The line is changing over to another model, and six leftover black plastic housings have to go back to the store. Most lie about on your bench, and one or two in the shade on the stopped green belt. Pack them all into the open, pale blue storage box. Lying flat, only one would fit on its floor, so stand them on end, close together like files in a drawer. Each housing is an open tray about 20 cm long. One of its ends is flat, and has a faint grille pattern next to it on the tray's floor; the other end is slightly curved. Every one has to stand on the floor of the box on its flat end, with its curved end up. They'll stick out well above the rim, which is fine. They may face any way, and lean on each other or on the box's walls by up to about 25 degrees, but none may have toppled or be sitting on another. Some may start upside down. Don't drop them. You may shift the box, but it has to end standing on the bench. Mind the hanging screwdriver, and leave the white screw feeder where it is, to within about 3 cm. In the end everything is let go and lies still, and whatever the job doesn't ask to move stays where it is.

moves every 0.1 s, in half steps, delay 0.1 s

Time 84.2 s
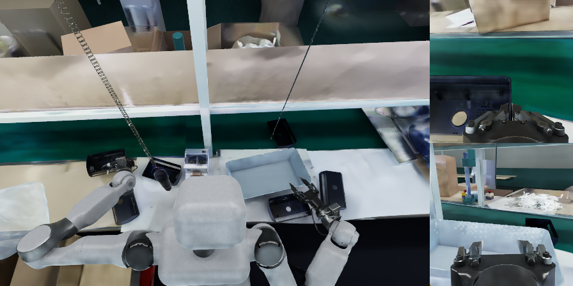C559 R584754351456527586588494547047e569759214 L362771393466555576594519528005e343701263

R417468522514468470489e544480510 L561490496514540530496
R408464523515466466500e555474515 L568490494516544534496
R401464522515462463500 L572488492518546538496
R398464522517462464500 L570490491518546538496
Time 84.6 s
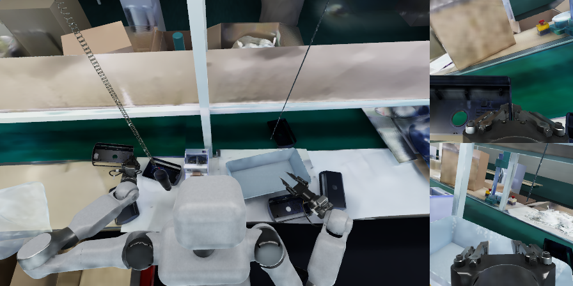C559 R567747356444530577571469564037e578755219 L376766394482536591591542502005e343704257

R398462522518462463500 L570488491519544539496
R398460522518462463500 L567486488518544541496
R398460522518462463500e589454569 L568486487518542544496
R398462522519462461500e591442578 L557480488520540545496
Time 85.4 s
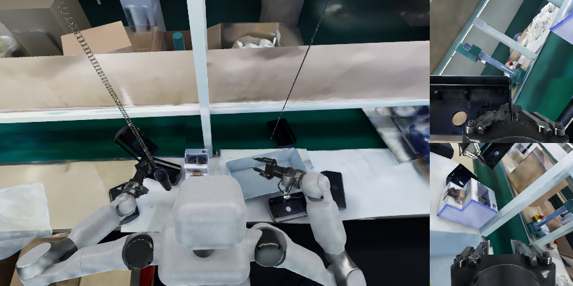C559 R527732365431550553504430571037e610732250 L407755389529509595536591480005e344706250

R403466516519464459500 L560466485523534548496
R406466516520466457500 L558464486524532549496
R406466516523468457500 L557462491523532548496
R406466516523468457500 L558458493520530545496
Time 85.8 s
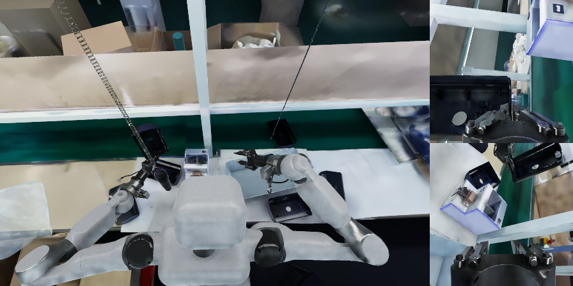C559 R507724369436563545466425556037e617702274 L420748386550508586498600492005e344706249

R408468517523470457500 L551456504515526538496
R409464518525472458500 L549454510512526533496
R407462518525474458500 L543456515508522528496
R402460520526474459500 L532460521506516524496
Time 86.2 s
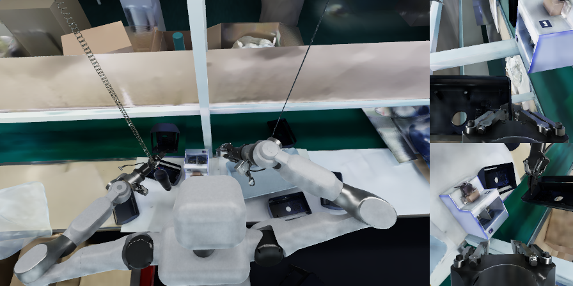C559 R488718371448574544434433534037e607667295 L431741387562516577473596502005e344705252

R404460522526476462500 L526470519504512517496
R407462521525476464500 L520476517504510514496
R418466520521480468500 L508490509501504508496
R425468518519482471500 L501494506
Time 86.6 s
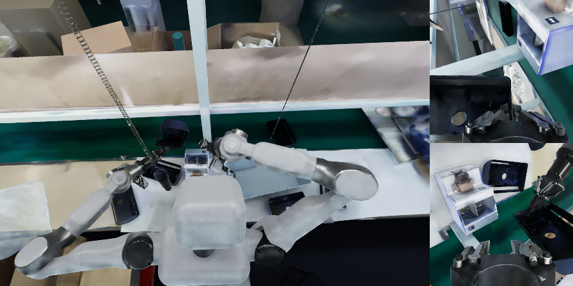C559 R469712375461578549414450511037e586645307 L435736389566520573464593507005e343704257

R438472516516486477500 L496500502
R444474514514488480500
R460480511510490485500
R467482509509492489500
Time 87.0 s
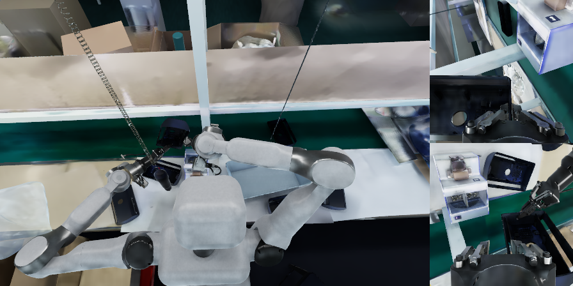C559 R458708377467579553407463498037e570635311 L435736390566521573464593506005e343704258

R484488507505498494500
R493494502
hold
hold
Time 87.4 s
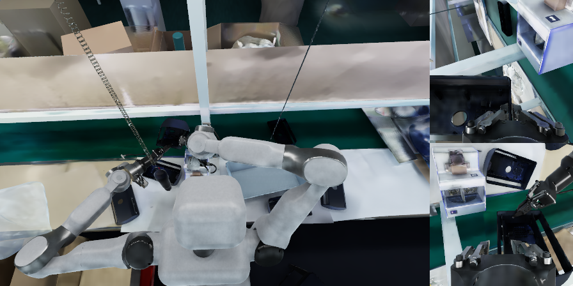C559 R456707378469578554406465497037e566633312 L435736390565521573464593506005e343704258

hold
R497500510
R494504523
R492512532
R493518536
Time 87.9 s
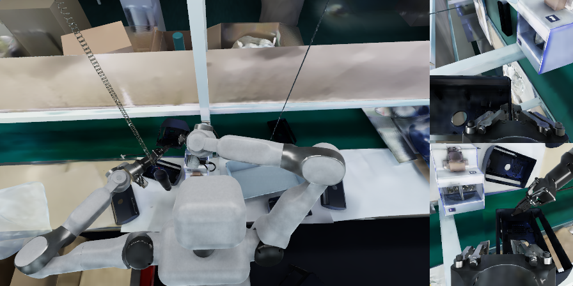C559 R455707381469578554406465496037e565634314 L435736390565521573464593506005e343704257

R494516532
R496516530
R495512525
R497512519
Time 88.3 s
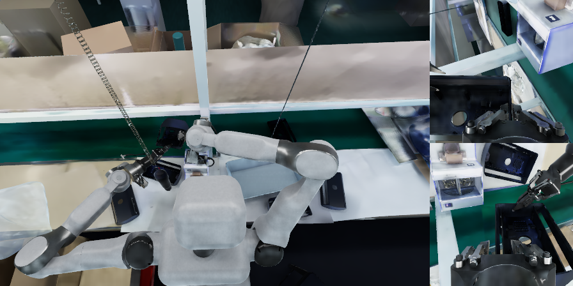C559 R454710387469578554406465497037e563635317 L435736390565521573464593506005e343704257

R498506512502500501463
R501506506502500501463
R502504501500500500475
R500504497500500500486
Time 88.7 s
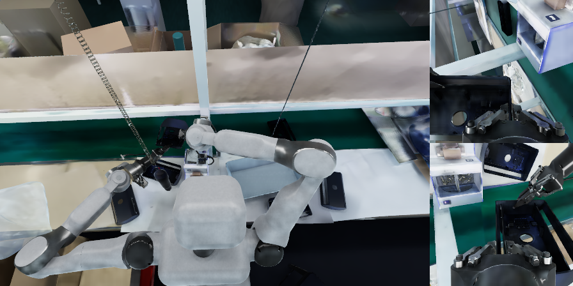C559 R454710388469577555406465497015e562635318 L435736390565521573464593506005e343704257

R500504497500500500486
R501504498498500499486
hold
hold
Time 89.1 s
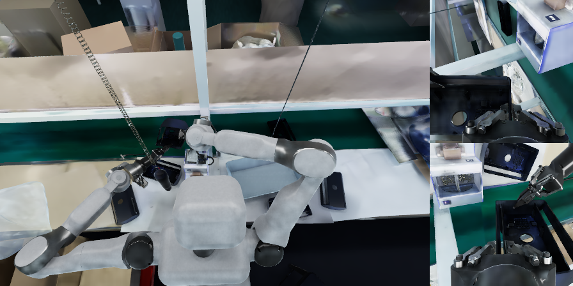C559 R454710388469577555406465497015e562635318 L435736390565521573464593506005e343704257

hold
hold
L500500500500500500522
L500500500500500500522
L500500500500500500518
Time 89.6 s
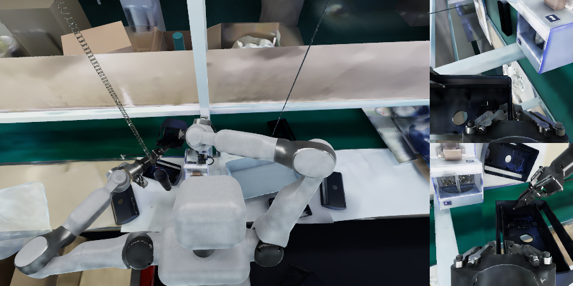C559 R454711388469578554406465497015e562635318 L435736390565521573464593506020e343704257

R500496503 L500502500500500500506
R500496503
R500496503
hold
L494500485
L489500470
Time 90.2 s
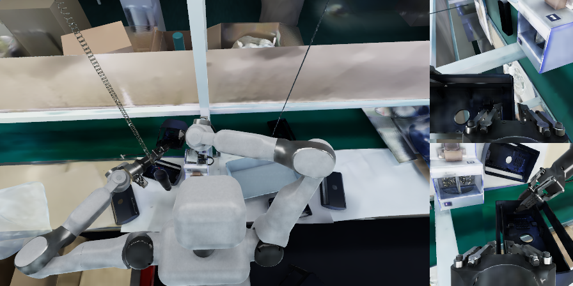C559 R454711388469578554406465497015e562635318 L434736389565521573463593506026e344705254

L481494445
L475490430
R505500507512494505490 L470496436505500507500
R510504513524490509490 L467506452507502516500
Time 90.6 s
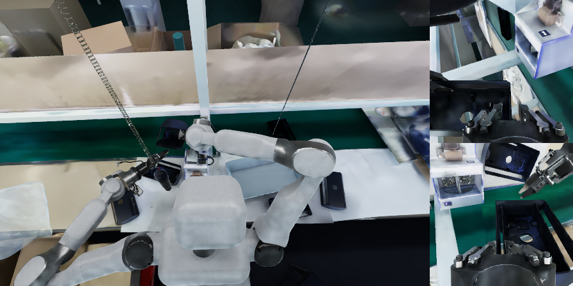C559 R454710390467575557407464494015e564636317 L430736377565521573461592508026e347710241

R521518509532484511490 L460530477508502528509
R525524508539480512490 L450546497512502536509
R538532501542472512490 L441564511515504544506
R546538494542466509490 L432576519515504551500
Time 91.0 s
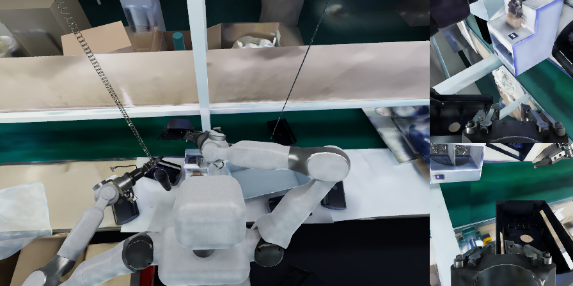C559 R458710394451551571413461469015e578643313 L420744375560531573439578517033e349713234

R565546478533460498490 L431580518512504554500
R573548465525454489490 L430576512511504556500
R584538458512452479490 L431570505508502556500
R591532456505454473490 L432564501508502556500
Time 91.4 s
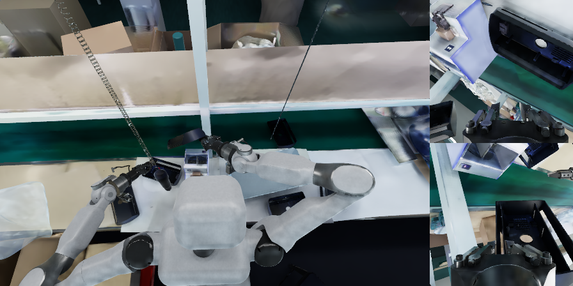C559 R472718387432543559428475435015e598657303 L406760377546547575414545524033e349711235

R596514463503456471490 L441554503507504550500
R601514467502460470490 L448550503507504545500
R604508472502462470490 L455540507506504536500
R605510473499462470490 L462538505504504529500
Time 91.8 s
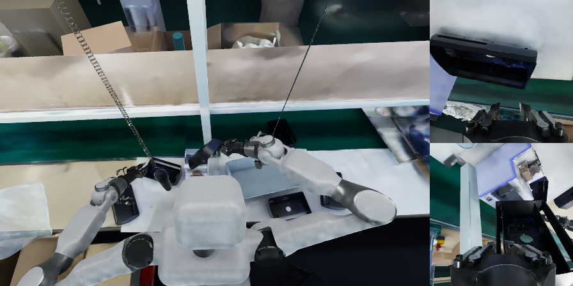C559 R492723378427558537450491414015e610667289 L394770378531556577405512529033e348709236

R607508477499462470490 L469530506504504524500
R608508480499462470490e490470487 L476526504502504517500
R603510482499462470490e481454495 L486514501501502508500
R601514482499462470490 L496508499
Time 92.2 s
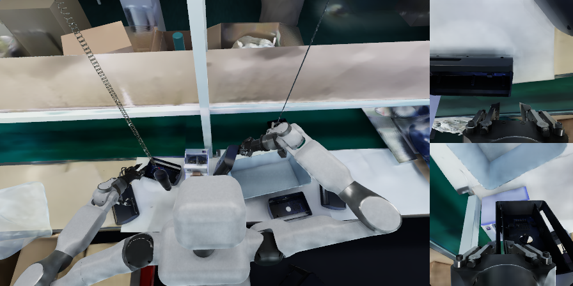C559 R513726371435574515477499403015e610666285 L389774380525557578405499531033e348708237

R587518486498468475490
R574522489498470475490
R550532493497474479490
R531538497498478483490
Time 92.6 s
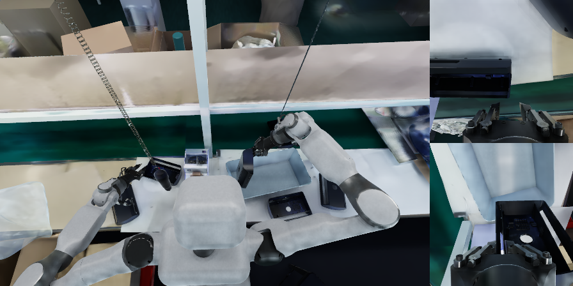C559 R528730369447585501500501400015e606660288 L389774379525557578405500531033e348708237

R507564504498488490490
R487584510e483490536
R481596507e485496540
R480596502
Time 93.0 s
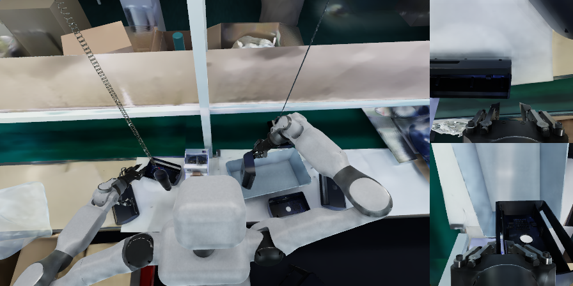C559 R528745371451587499505501400015e603658294 L389774379525558578405500531033e348708237

R483582502
R484568497
R484546497
R485534493
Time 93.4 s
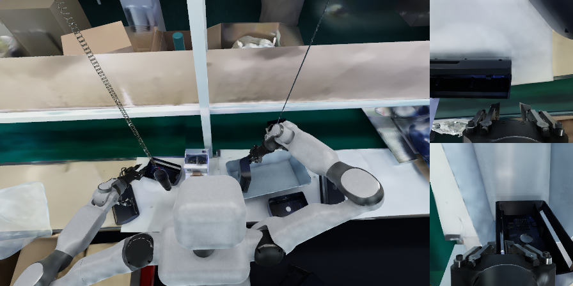C559 R525758372451587498504500400015e602659300 L389774379525558578405500531033e348708237

R491516495
R494506495
R495502496
R495502496
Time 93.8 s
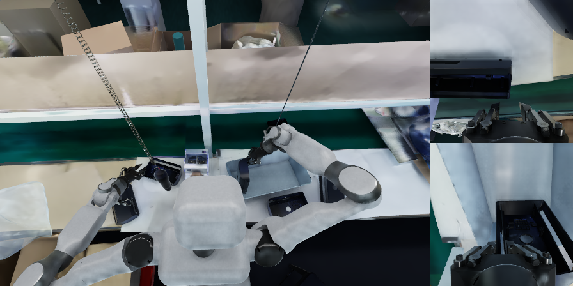C559 R524760372451587497505500400015e602660302 L389774379525558578405500531033e347707238

R495502496
R497500497
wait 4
L502516504
L504530508499498502500
L502544510
L504544514
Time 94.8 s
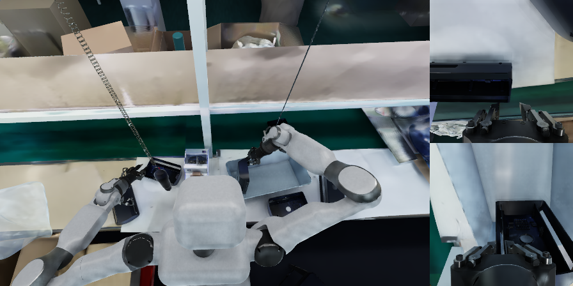C559 R524760372451587497505500400015e602660302 L390779381524557578405499531033e346706241

L503544515
L503540515
L501532511
L499526507
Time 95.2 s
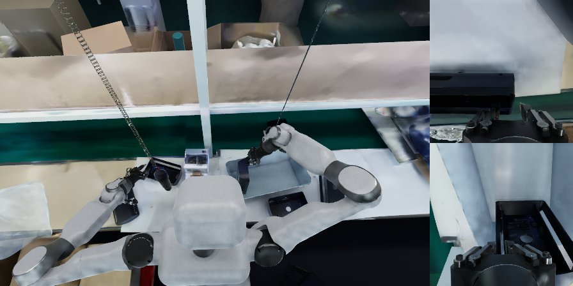C559 R524760372451587497505500400015e602660302 L392786384525558578405499531033e344704249

R500500500500500500518 L497514503497500500467
R500500500500500500518 L497506500498500499467
R500502500500500500516 L496500502500500500477
R500502500500500500505 L497498503500500500495
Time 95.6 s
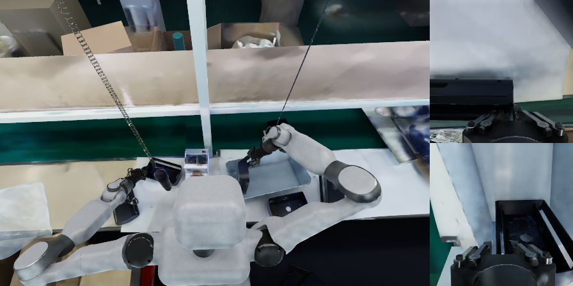C559 R524760372451587497505499400031e602660302 L392788385525558577405499531005e344704251

hold
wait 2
R507496501 L499484502
R517490501 L499470502
R531482503 L500444503501502496496
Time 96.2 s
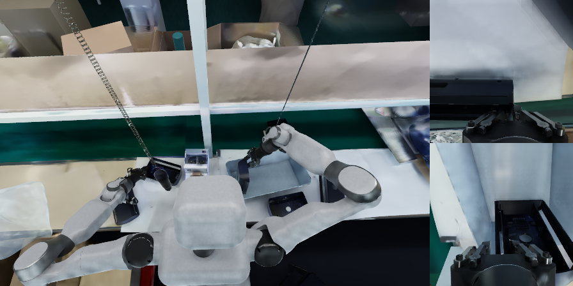C559 R525760371451587496506499400031e602660301 L391786384524559577405499531005e344704250

R542478506 L505428504501504490496
R545476506 L503430515497510479496
R545476506 L505444522494518469496
R527484505 L496460530495516472496
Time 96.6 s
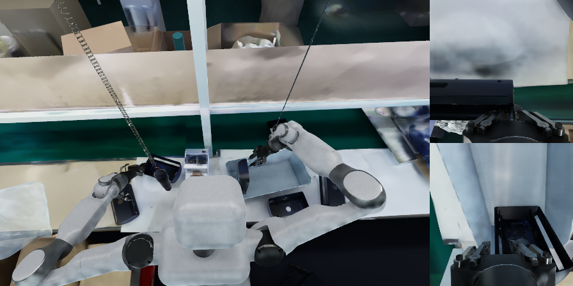C559 R533755371451587496506499400031e604661298 L394774385540558571409515539005e345705248

R512494505 L497470529494514476496
L499482517497508487496
L492492509
hold
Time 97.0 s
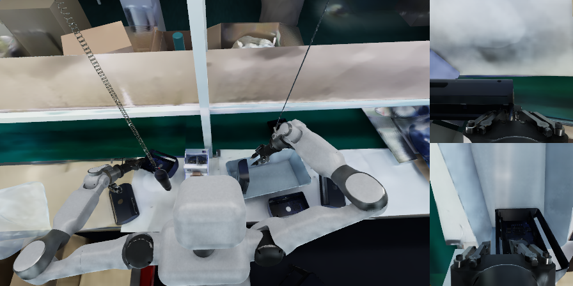C559 R534755372451587497505499400031e605661296 L394771389550555567414525544005e343704253

hold
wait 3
R509482495501500498509 L512486505499502492496
R519462493503502500509 L526470509498504483496
R513442485506500499506 L549452513502508486496
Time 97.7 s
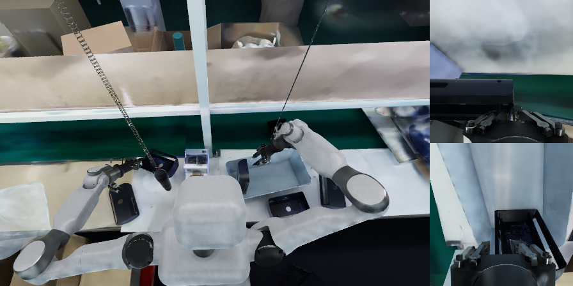C559 R536751371451587498505500400038e606661293 L396768389554552566416531545005e343704254

R506434477506496499500 L569442511506512492496
R477430468507490504500 L601430504516518503496
R457436464509486505500e494478469 L616428498523520514496
R425440456509480508500e487470478 L629426493526526516496
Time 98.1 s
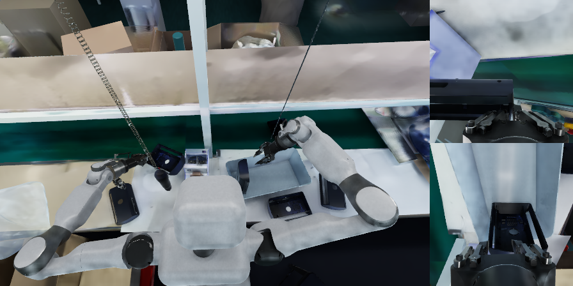C559 R534738366449586500510505401039e607660286 L412757391560547565420525555005e343703258

R410444451510476506500 L628426490526528519496
R394450449509474508500 L623432490524532515496
R387452448509472508500 L622434487522536511496
R385460448506472508500 L601446491518536507496
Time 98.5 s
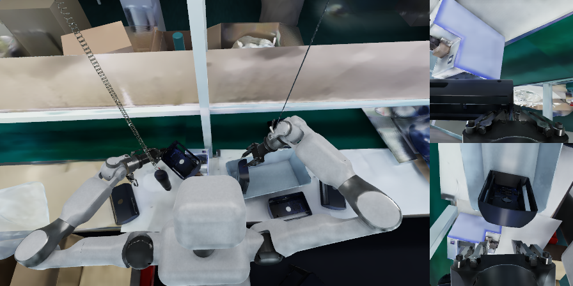C559 R514726356444583496526513404039e603654285 L436743389569543559433506574005e343700266

R383464450505474507500 L590452492513536503496
R385474454502478504500 L567464498509530502496
R387480455500480500500 L557470501507526501496
R400494461494488495500 L541476503506520499496
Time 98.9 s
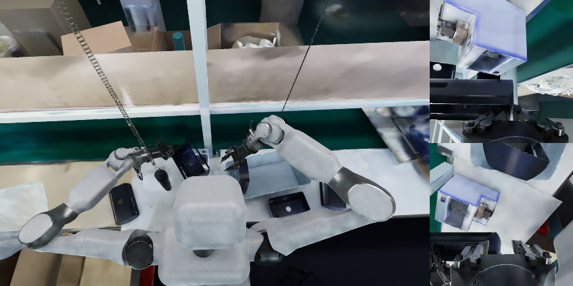C559 R491720348443581489540516410039e594645291 L452736387580540544452500588005e344695277

R411502470491492492500 L531482503506516499496
R429510480488498490500 L515490504503508500496
R441512487488502490500 L505496504
R455512491489504491500
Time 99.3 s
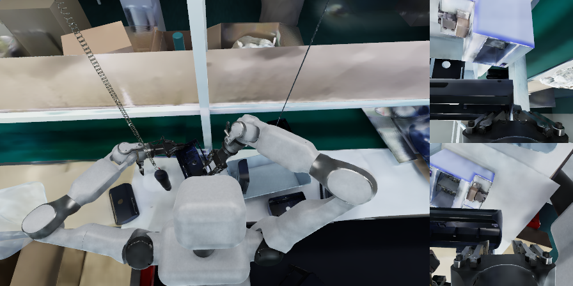C559 R476721342448583481543506410039e582637300 L455734387583539539458498591005e345693283

R464510493491502492500
R478506498495502496500
R492502501
hold
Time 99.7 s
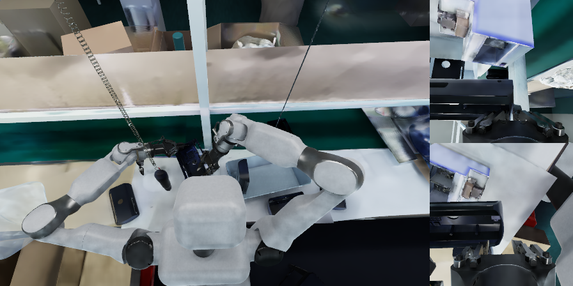C559 R472722342451584479542501409039e575634304 L455733387583539539458498591005e345693283

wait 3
R493516499497498500500
R487530500
R487540497
R490544494497500497500
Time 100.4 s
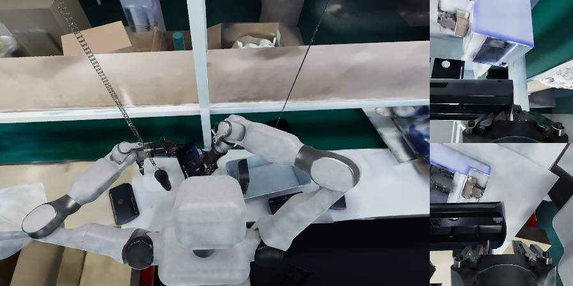C559 R469726342450584478542501409039e574635307 L455733387583539539458498591005e345693283

R494544492
R495542493
R498534493
R499528492
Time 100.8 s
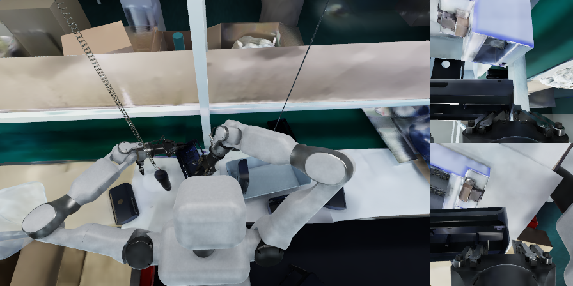C559 R468734342451584477541499409039e572635310 L455733387583539539458498591005e345693283

R501516496500498500461
R503508497500498500461
R501504498500500500472
R501502498500500500489 L503500497
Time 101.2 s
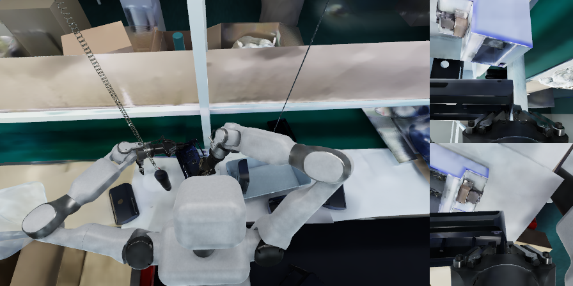C559 R468735341451584477542499409013e572636311 L455733388583539540458498591005e345693283

R501502498500500500489 L503500497
R501502498500500500489 L503500497
L503500497
L503500497
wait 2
L501500498500500500522
L501500498500500500522
L500500500500500500518
L495502506502498501506
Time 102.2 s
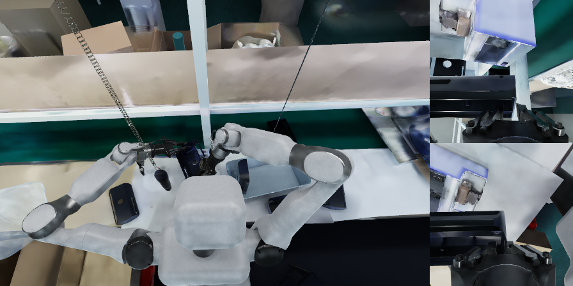C559 R468736341451584477542499409012e572636311 L456733387584539539459498591025e345693283

L495502506
L495502503
hold
L488490498
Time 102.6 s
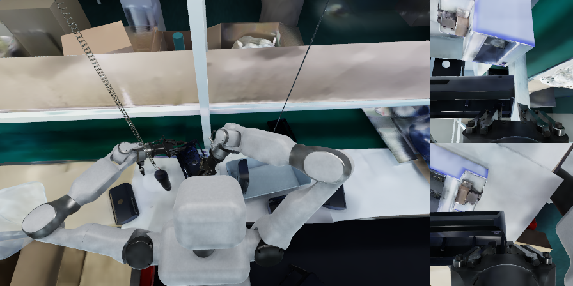C559 R468736341451584477542499409012e572636311 L456733387583539539458498591026e344693282

L481478492
L467456486
L459442481
R517490496496506502490 L450438482
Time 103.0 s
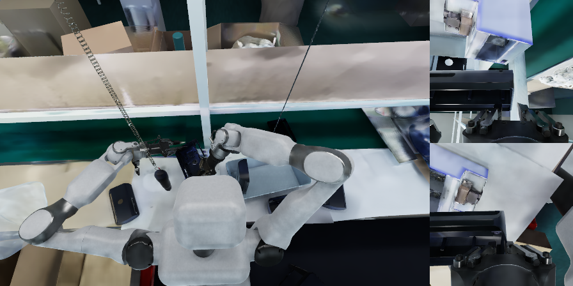C559 R468736341451584477542499409012e574637310 L450727384583539539458498591026e344695277

R533482491493510505490 L445442485
R557474485488516508490 L427466491500500500505
R570470478484520510490 L413488495500500500505
R589462478481524513490 L391504503
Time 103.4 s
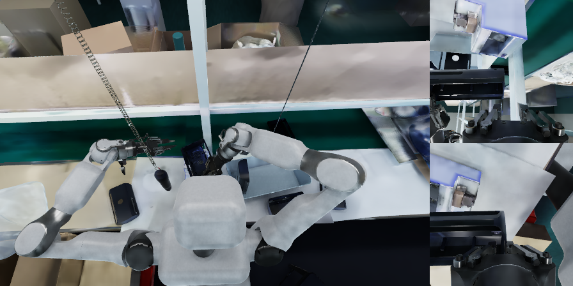C559 R478730339444580476532495406012e585641301 L437719381584540538460498591029e343698269

R599456475480528515490 L381506500
R605454483480534517490 L382502501
R604452488481534520490 L392496498
R596454507481538523490 L408494498
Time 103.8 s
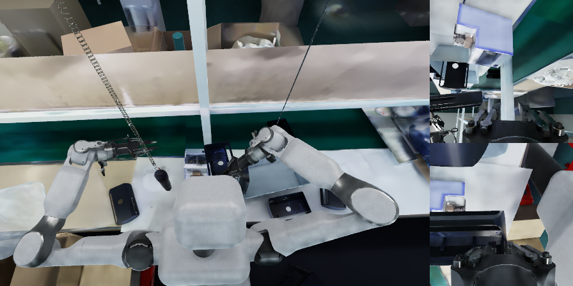C559 R499721336430569480512483402012e605658283 L415720380584540537460498592030e343701263

R590456523480542525490 L420494499
R577464538478542526490 L440494500
R565470544480542527490 L450494500
R558478546473544529490e489478431 L474496499
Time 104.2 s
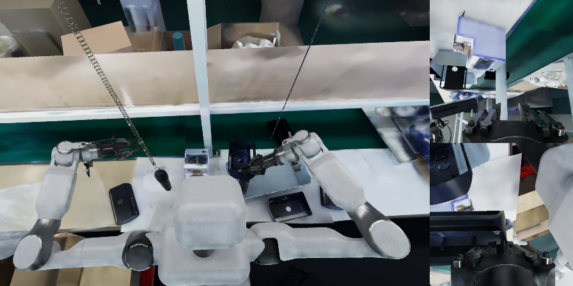C559 R515714342416553493487468406012e615676266 L403719379584540538459499591030e343702262

R557482547467548533490e471424434 L489498501
R561498546459550531490
R556498536458546535490
R552500531456546537490
